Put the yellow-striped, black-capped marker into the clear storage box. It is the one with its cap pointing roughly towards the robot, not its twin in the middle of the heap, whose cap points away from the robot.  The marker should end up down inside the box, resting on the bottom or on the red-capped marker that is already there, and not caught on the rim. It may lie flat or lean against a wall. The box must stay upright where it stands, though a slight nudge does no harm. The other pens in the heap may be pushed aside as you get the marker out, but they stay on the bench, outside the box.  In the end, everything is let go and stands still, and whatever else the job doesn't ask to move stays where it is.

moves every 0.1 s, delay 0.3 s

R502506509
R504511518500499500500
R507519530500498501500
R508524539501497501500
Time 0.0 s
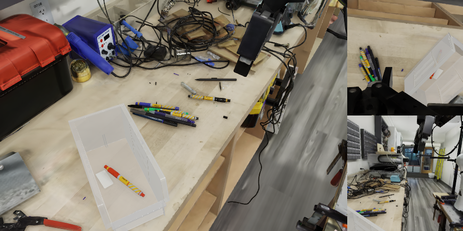C546 R528575350483598504454495411088e658500325

R508523539502497501500
R508524540502496501500
R508524540502495502500
R508525542502495502500
R509526544503495502495
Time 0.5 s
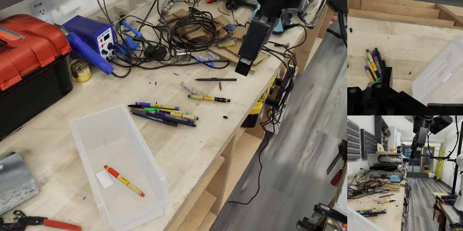C546 R531582360483599503455495411088e657500326

R509527544503494501495
R509528543503494501500
R509528543503494501500
R508529544503494502500
R508529543503494502500
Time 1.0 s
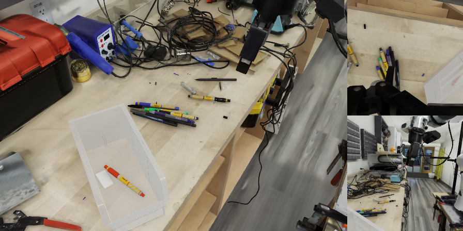C546 R534591374482598503460495409083e655499329

R508530543503494501490
R508530543503493501490
R507530542503493501493
R507531542503493501495
R506532542503494501495
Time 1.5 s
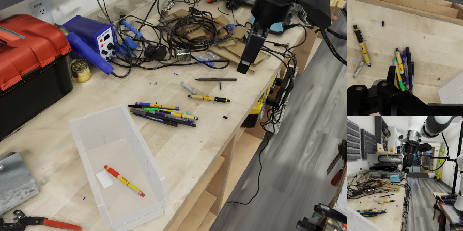C546 R538602388480598503465496406077e649497333

R506533541503494501495
R505534540502494501496
R504535539502494502500
R503535537501495502500
R501536536501495502500
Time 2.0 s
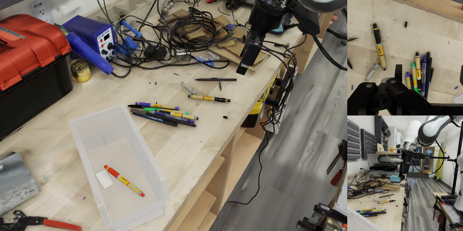C546 R541614402479598504472498404067e641496340

R499537536502495501500
R496537536502495501500
R493537532502495501495
R492535528502496501495
R491532524502496501500
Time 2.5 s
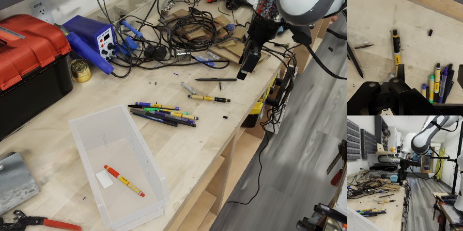C546 R544627414478597503477498403063e630497349

R491524519502497501500
R491519516502498501500
R491515513
R491512511
R491510509
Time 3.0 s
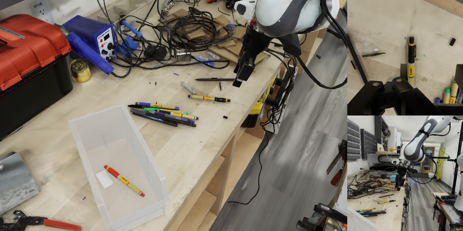C546 R544640421478597503480499402058e618500356

R491509509
R492509508
R492509507
R493509507
R493506507
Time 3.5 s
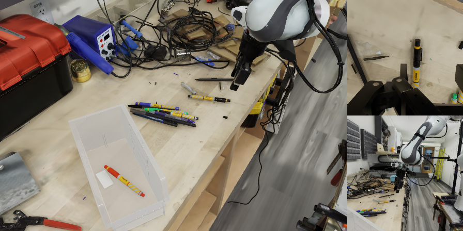C546 R543645423478597503481499402058e613503359

R494503507
R495500507
R496499507
R496498507
R497499506
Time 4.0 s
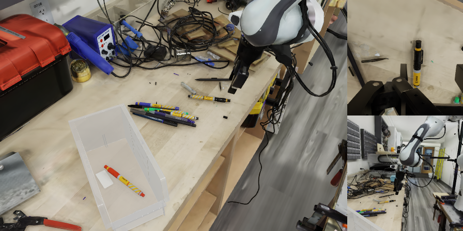C546 R542648423478597503481499402058e610504360

R498500504
R499500502
hold
hold
hold
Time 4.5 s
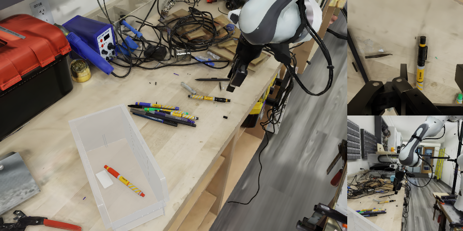C546 R541647425477597504481500402058e609504361

hold
R499511501500499500476
R498522502500499500476
R496529503500500500480
R495532504500500500490
R495525504
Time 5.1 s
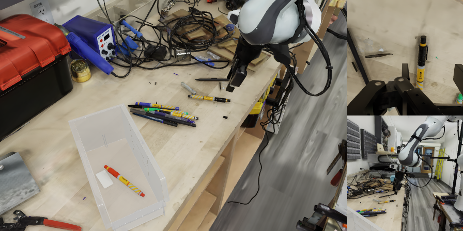C546 R540648425476597504482500402049e608505361

R494520504
R494516504
R495511503
R495510502
R496509502
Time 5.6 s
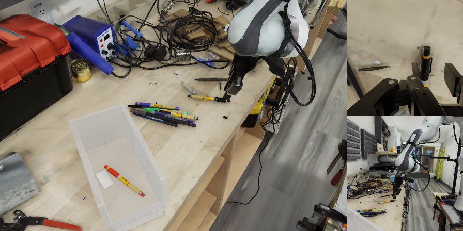C546 R540657425476597504482500402034e602509366

R497507502
R497507502
R497508502
R497507502
R497507501
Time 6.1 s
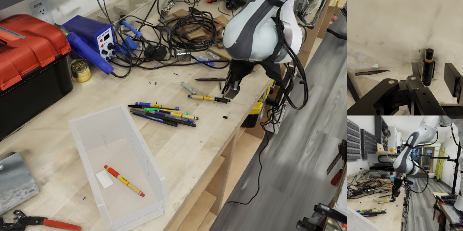C546 R538661425476597504482500402034e599512368

R498505501
R498504501
R498502502
R499501502
hold
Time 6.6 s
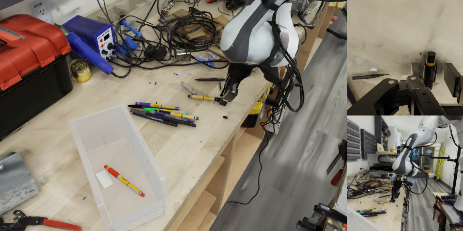C546 R538664425476597504482500402034e598513370

hold
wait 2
R499500500500500500467
R499500500500500500467
R500500500500500500470
R500500500500500500481
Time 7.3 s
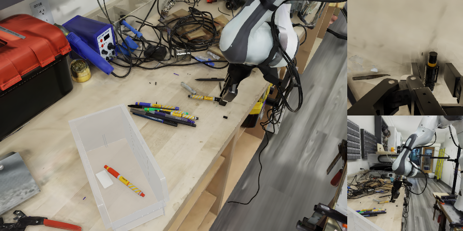C546 R537664426476597504482500402032e597514371

R500500500500500500487
R500500500500500500487
R500500500500500500487
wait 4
R500490500
R500480500
R500457499
R501436497
R503443492
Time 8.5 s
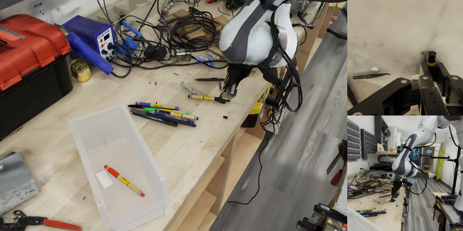C546 R537664426476597504482500402014e598513370

R507459487497501499490
R511479484496501498490
R513493484496501497490
R511498486497501497490
R510498488497501498490
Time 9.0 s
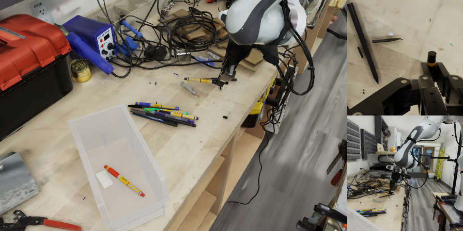C546 R534649429474596506483502401014e604508364

R507496490
R504495494
R502495497
R501497499
hold
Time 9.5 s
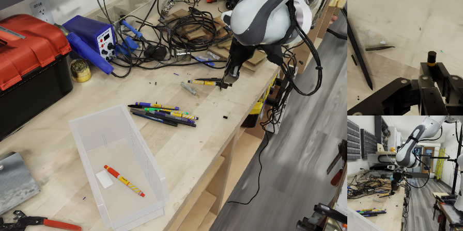C546 R537649426476597504483500402014e606506362

hold
R499502501
R499502501
R499502501
R499502501
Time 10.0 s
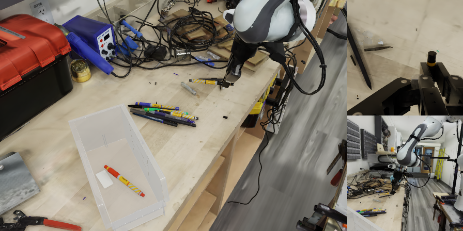C546 R538647425476597504482499402014e608505361

R499502501
R499502501
R499501501
R499502501
R494491496
R490481490
R481468478500502498490
R474456467499504498490
R468449456497507496490
R465447449496509495490
R468453454496509494490
R472460461497508494490
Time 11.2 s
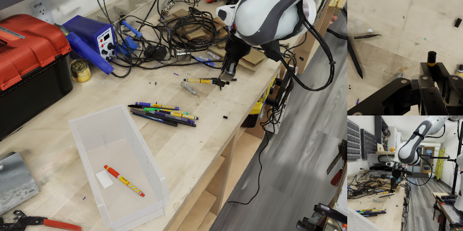C546 R532641419479598504481500402014e610503358

R475467467497508494490
R482477478498506496490
R481479477498506496490
R479479474498506495490
R475477469498506494490
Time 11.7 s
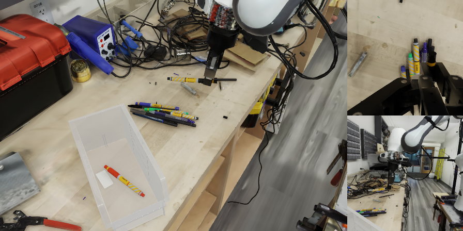C546 R520626402486599501472497404014e616500351

R478480475499505496490
R476481474499505496490
R476483473499506495490
R473482470498506494490
R475486476499505495490
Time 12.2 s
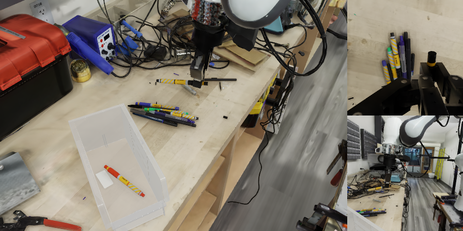C546 R513619392491600499466496406014e615500349

R473488475499505495490
R472490473498506494490
R468490468498506494490
R472492474498505495490
R470494472498505495490
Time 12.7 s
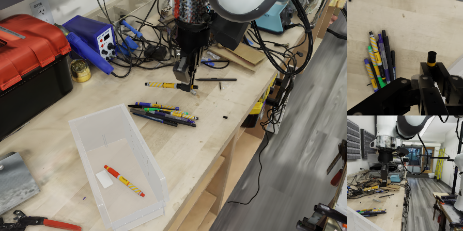C546 R506614381496600497460496408014e613501348

R470496471498506494490
R467496466498506494490
R471498472498505495490
R469502470498505495490
R469505469497506494490
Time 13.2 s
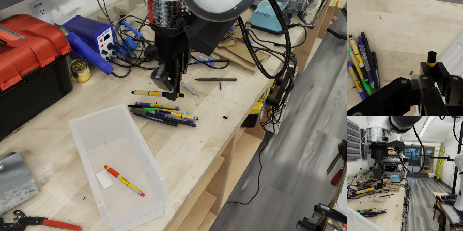C546 R497611370502600495454496411014e606503347

R466507464497506494490
R470507470497505495490
R470514470496506495490
R471520470496506495490
R470525467495507494490
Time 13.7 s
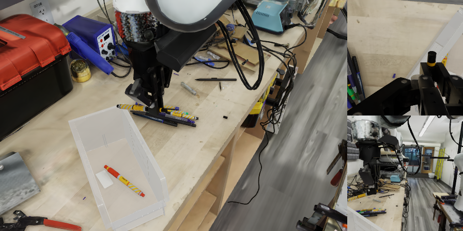C546 R488611359507600494449498414014e597508346

R475521473496506495490
R476526475496506495490
R479531478496506495490
R479537478495507494490
R483531482496506495490
